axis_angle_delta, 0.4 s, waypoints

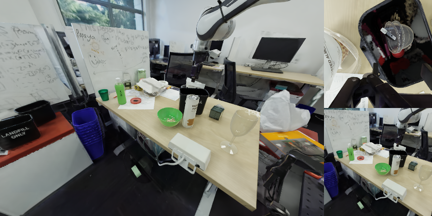R 723 -155 242, 2 -3 -100, -30 95 -4, 68. Camera 330 450 451, 65 -54 -53, -63 -78 3

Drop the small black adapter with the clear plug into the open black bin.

position: -1.1 0.6 1.5; rotation: 0.80 0.59 0.02 2.3; gripper: 8.9
